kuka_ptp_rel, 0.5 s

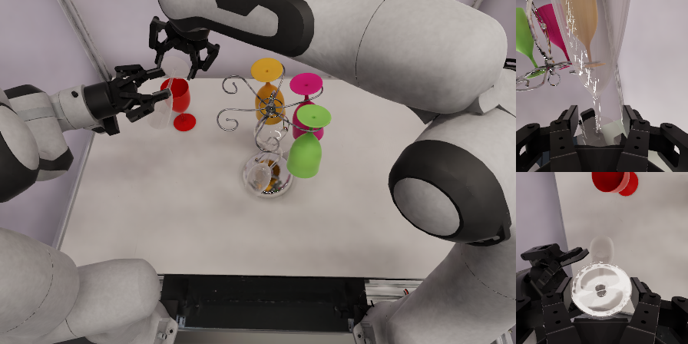R joints 33 12 10 -93 21 119 -5, 466 201 408, -4 42 -90, -10 -90 -42, 57. L joints 14 -4 13 -146 -86 83 -72, 462 245 361, 33 -94 7, 92 34 19, 47. Camera -98 9 947, 50 2 -87, 3 -100 -1

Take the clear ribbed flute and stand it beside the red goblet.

R: PTP_REL {A1 0.05, A2 0.03, A3 -0.01, A4 -0.06, A5 0.00, A6 0.09, A7 0.01}
R: GRIP(16.5)
L: PTP_REL {A1 -0.97, A2 -0.50, A3 -1.03, A4 -0.25, A5 -1.58, A6 1.27, A7 -0.27}
L: GRIP(47.1)
